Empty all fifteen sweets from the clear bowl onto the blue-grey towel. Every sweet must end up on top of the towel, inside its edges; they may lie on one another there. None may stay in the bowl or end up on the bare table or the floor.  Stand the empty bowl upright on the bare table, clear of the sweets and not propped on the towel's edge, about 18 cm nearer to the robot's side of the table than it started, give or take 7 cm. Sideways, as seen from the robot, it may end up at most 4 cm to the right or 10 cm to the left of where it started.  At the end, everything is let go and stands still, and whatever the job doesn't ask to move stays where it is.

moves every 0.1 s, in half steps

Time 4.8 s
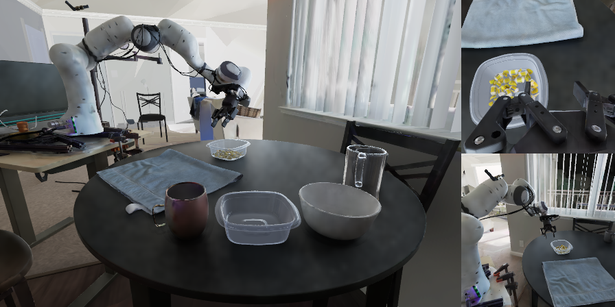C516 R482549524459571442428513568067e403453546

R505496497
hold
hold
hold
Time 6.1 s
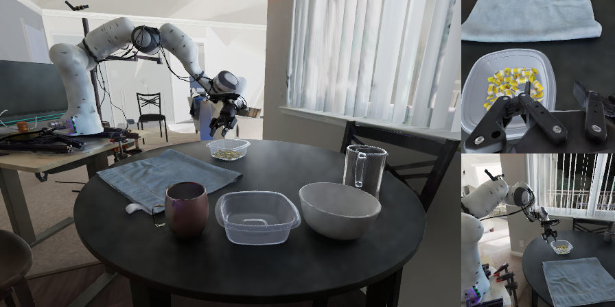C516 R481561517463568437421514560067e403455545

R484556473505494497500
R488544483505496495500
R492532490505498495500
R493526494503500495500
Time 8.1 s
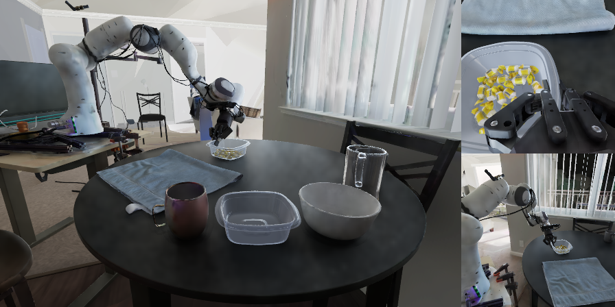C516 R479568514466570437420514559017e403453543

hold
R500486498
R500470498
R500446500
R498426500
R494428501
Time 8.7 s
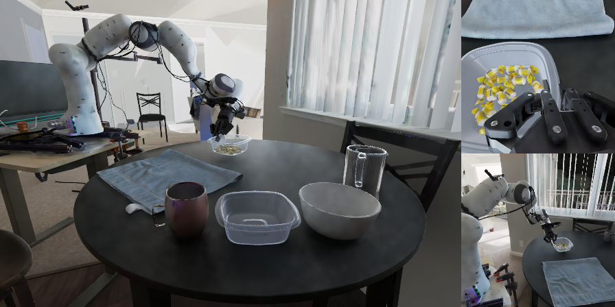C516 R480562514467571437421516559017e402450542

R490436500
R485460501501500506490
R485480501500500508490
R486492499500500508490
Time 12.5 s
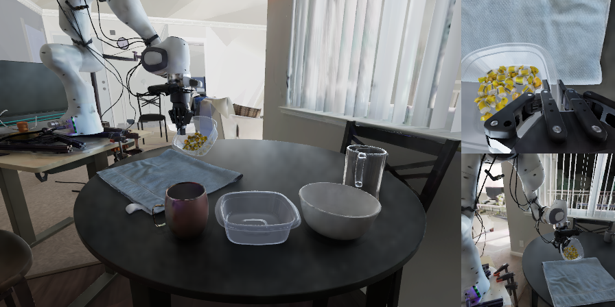C516 R448549481502600493427507568017e364406513

R438488457538498462490
R444490460536498461490
R453492466534498463490
R460494468534498463490
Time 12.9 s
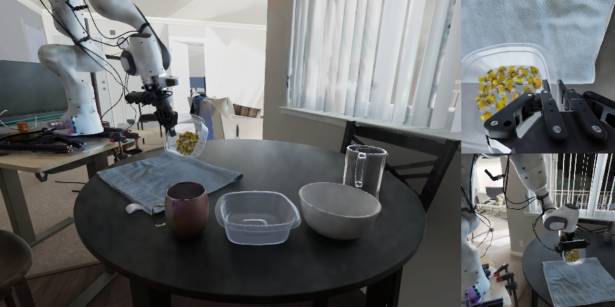C516 R441548474521596516428504570017e355405505

R468498472533498465490
R471506475537498468490
R475506476538498468490
R483504475539498466490
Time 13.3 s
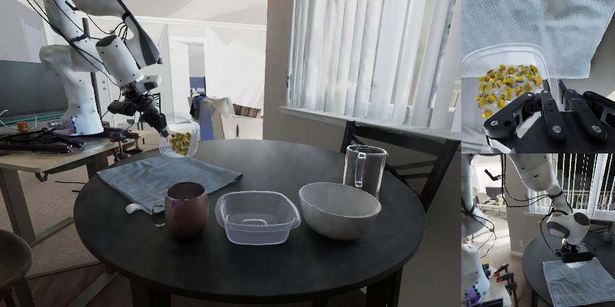C516 R436548471534589531429503570017e349406497

R494502480529498474490
R496500481526500477490
R499500487525500479490
R500498492523500481490
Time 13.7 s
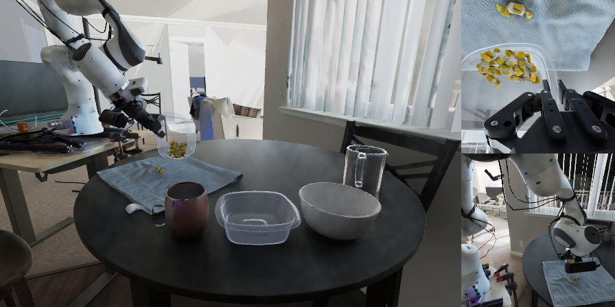C516 R434547467546577545429501570017e343410488

R498498491525500479490
R496500491528500478490
R498500491530500476490
R497502493533500475490
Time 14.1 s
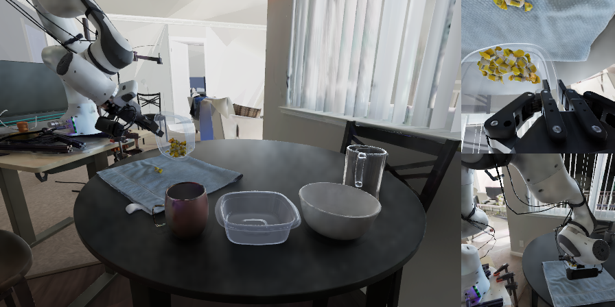C516 R433545466553565555429498570017e339414481

R499504494533500475490
R501504496533502475490
R502506499533502475490
R500506498533502475490
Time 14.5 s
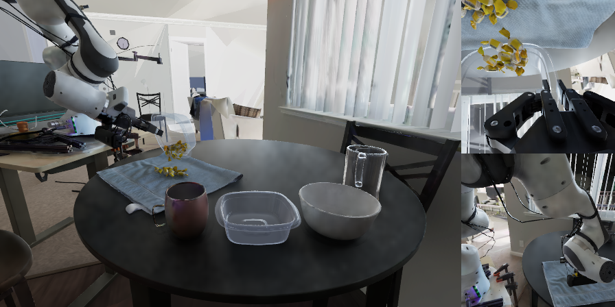C516 R433544466560548564428496570017e335421473

R499506498530500476490
R497506495530500478490
R497510497522500487490
R498512500512500493490
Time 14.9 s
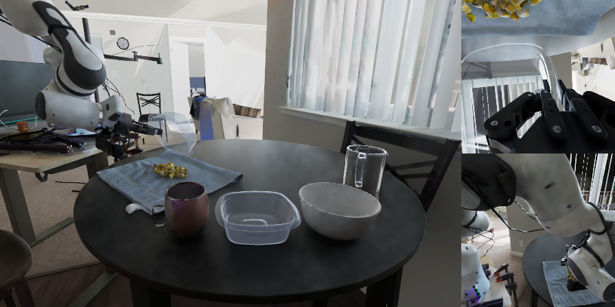C516 R433543465564534569428495569017e331428467

R497514503507500497490
R494512507
R494510507
R492510506
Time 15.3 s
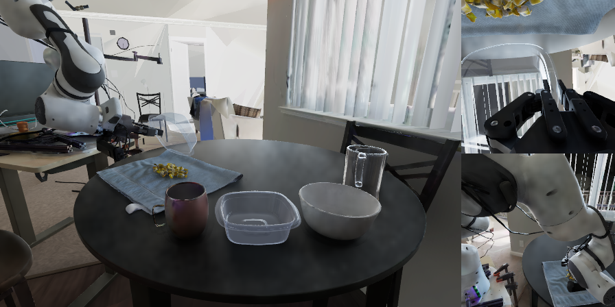C516 R434543465565531569428495570017e331430466

R492512506
R492512506
R494510507
R497506505
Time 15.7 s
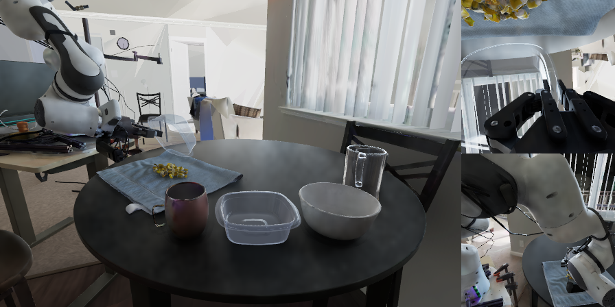C516 R433544465565530570429493570017e331431466

R499502504
hold
hold
hold
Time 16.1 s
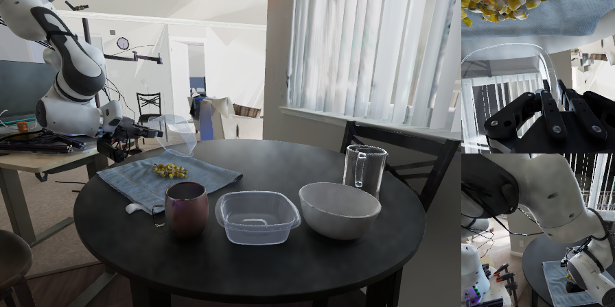C516 R433545466565530570428493569017e332430466

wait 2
R500494510488500507490
R501488521478498513490
R505482538466498523490
R508478553458500529490
R507476567452500536490
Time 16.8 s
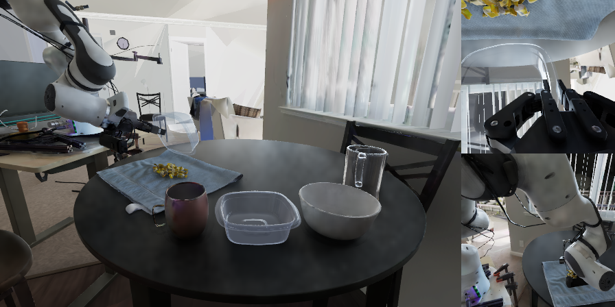C516 R435543470561543567427498568017e335423472

R500476576449502539490
R494482579447504541490
R490486578447506541490
R486490577447506541490
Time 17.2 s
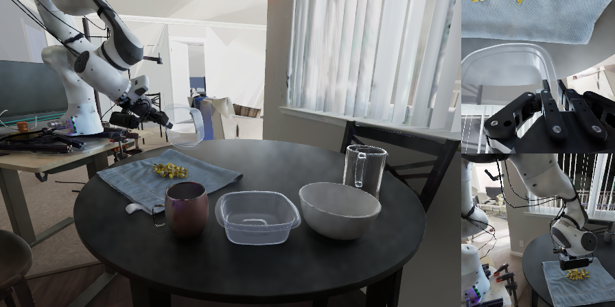C516 R439541481551566555425503567017e342408490

R484494574448506539490
R487496573448508539490
R489498573448508537490
R491502572448508537490
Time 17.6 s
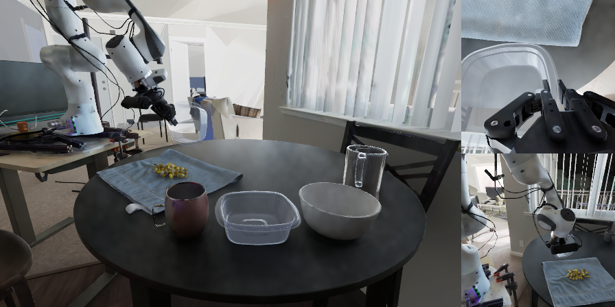C516 R440541495538585537424505565017e347400508

R492504570447506535490
R494506567447508533490
R496506559452508528490
R497504540462508520490
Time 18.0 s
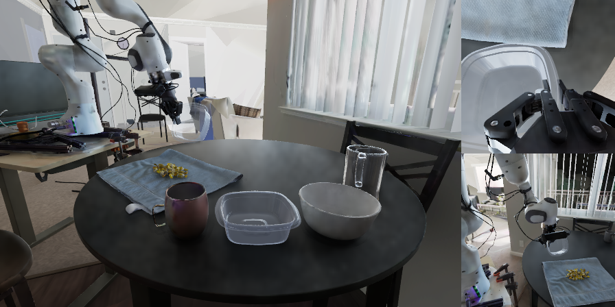C516 R440542507521596516422507562017e350398519

R502506535465508516490
R503504521473510510490
R508508535468508513490
R512514552463508516490
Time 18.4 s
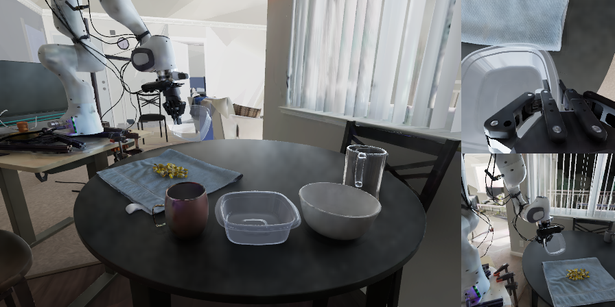C516 R440544511512599500421510561017e352398523

R517518568458506523490
R523524577455506524490
R529532577455506524490
R533540569457506525490
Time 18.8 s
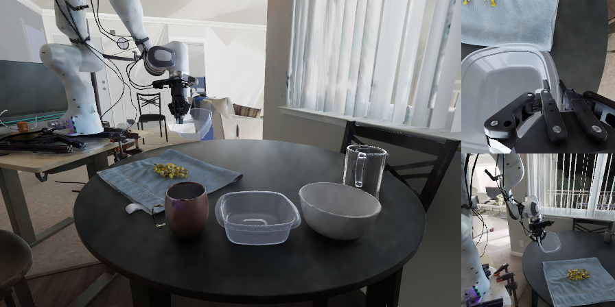C516 R439545522498597476419513558017e358400527

R534550564459506525490
R535560560459504527490
R534568557459504527490
R532576555457504527490
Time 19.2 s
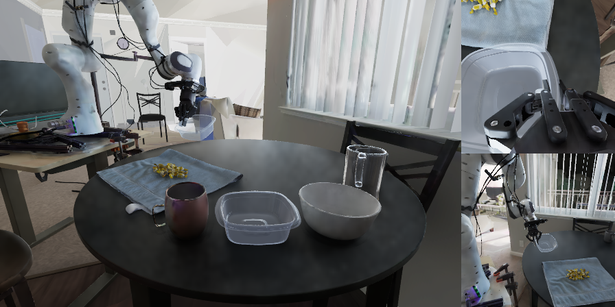C516 R441550530484587454417513554017e372408531

R531580551459504525490
R530568538469504517490
R528568529476504513490
R524562518480504508490
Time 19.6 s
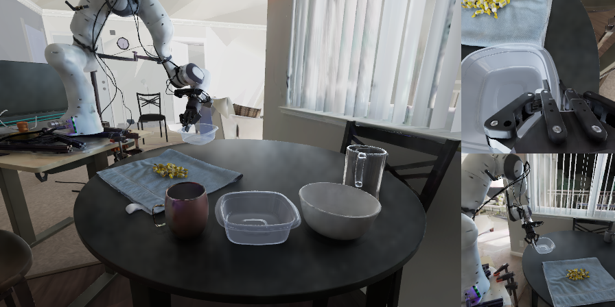C516 R442557535474576441416512552017e385420536

R521556513482502506490
R519550517485502505490
R516544518489502504490
R514540518492502500490
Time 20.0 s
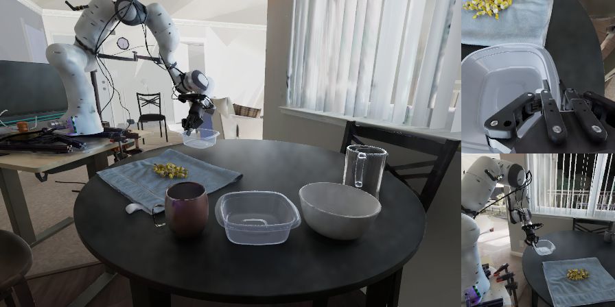C516 R443562536471571436415511551017e391427539

R511538515495502497490
R509538513
R508538510
R508534510
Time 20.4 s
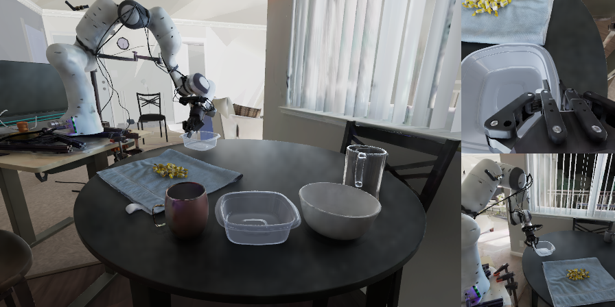C516 R444564536470570435415512551017e393429540

R507530512
R507524512
R507522512
R505520512
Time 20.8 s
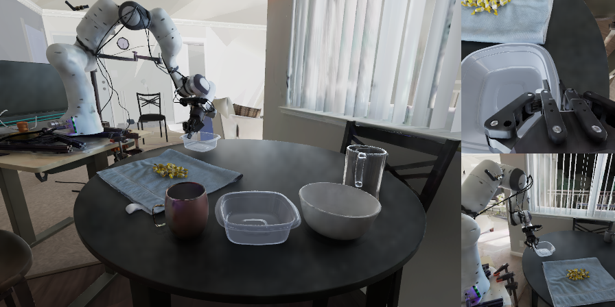C516 R444565536470570435415512551017e393431540

R505520512
R504518511
R504516511
R502510509
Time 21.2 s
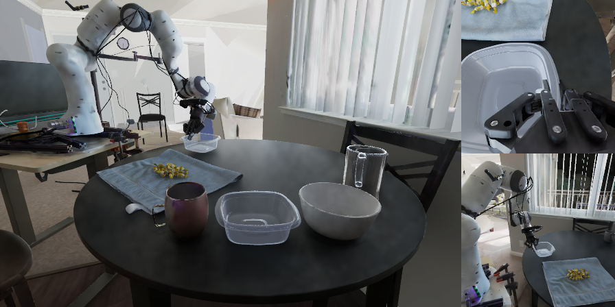C516 R445568537471569434416514552017e394432540

R503504505
hold
hold
hold
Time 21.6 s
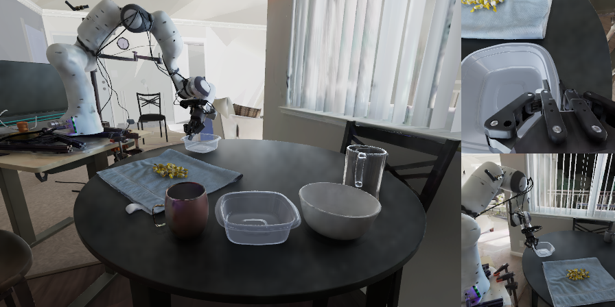C516 R445568538471569434416515552017e395433540

hold
hold
R498500500502500500531
R498500500502500500531
R498500500502500500531
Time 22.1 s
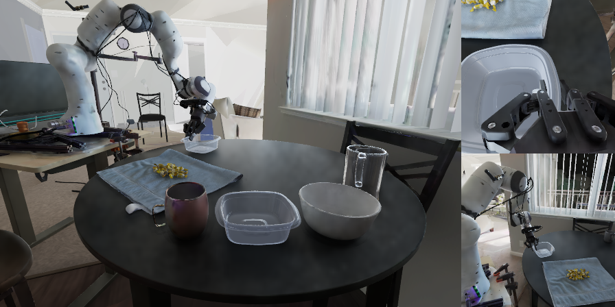C516 R445568538471570434416514552030e395433540

R498500500502500500523
R498500500501500502514
R496498499500500502506
hold
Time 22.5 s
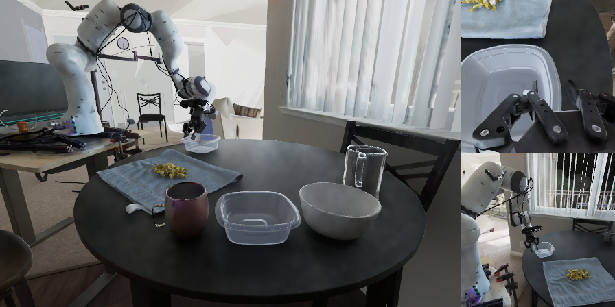C516 R445568537471570435416514552048e394432540

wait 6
R500478508500500500509
R502458517500500500509
R505424530500500500520
R507394541500500502513
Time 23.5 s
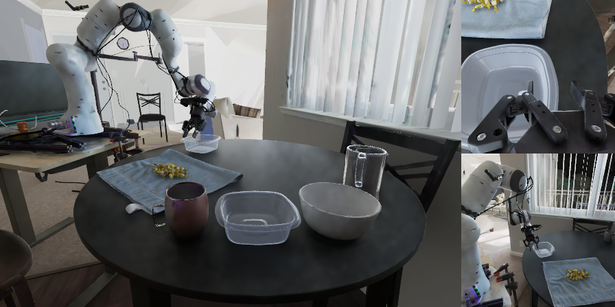C516 R446564540472570435415514552064e393430540

R508378545500502502528
R508374545498502500519
R506394536498502500517
R504414528498502500510
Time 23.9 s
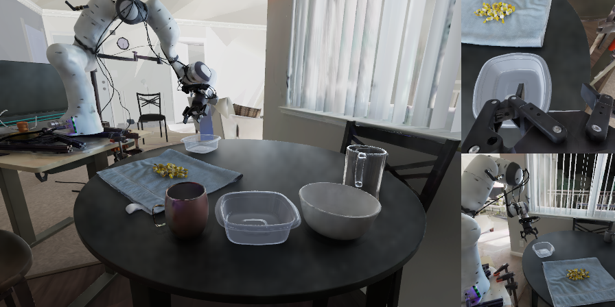C516 R447550546472570435415514551086e388424542

R498446516
R498470508
R498484501
R496490499
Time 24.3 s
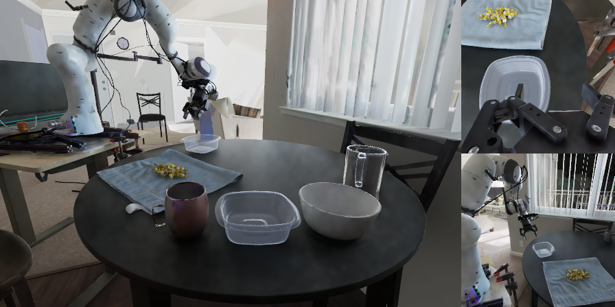C516 R448544548473570434415515551088e386421543

R496492501
R496492501
R500492500
R502492500
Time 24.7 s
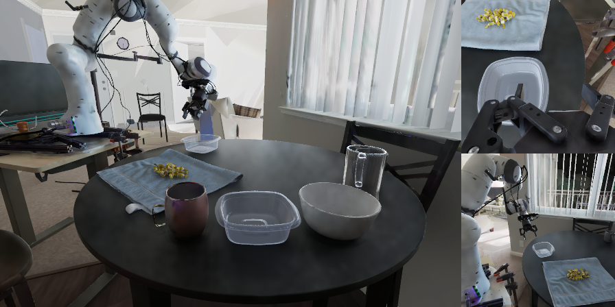C516 R447544548471570435416514552088e386421543

R504494501
R502496500
hold
hold
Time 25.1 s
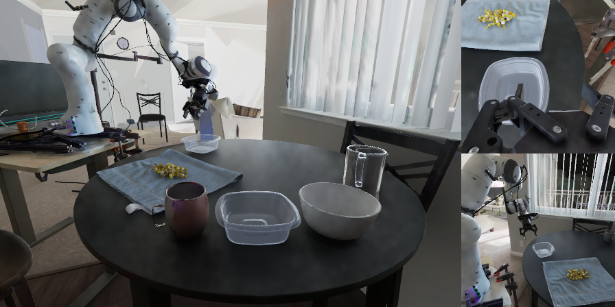C516 R447543548471570435416514552088e386421543

hold
hold
hold
hold
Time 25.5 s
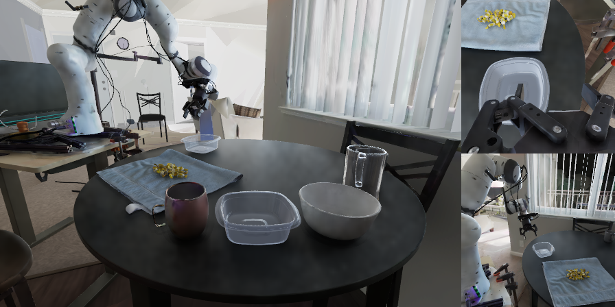C516 R447543548471570435416514552088e386421543

hold
hold
hold
hold
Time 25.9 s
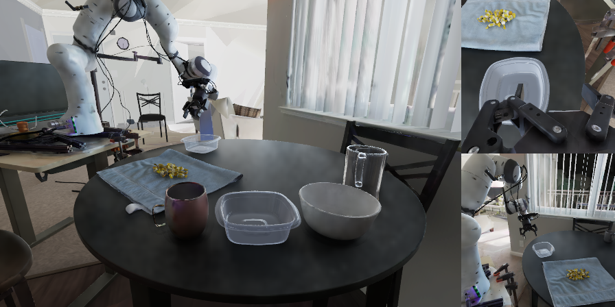C516 R447543548471570435416514552088e386421543

hold
hold
hold
hold
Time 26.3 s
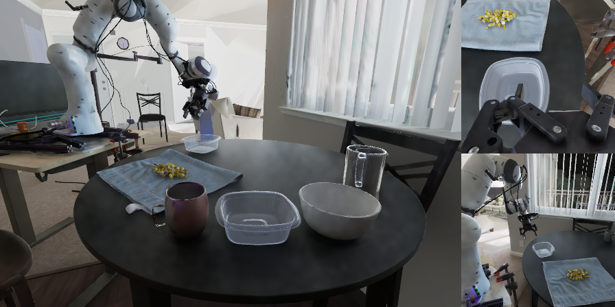C516 R447543548471570435416514552088e386421543

done
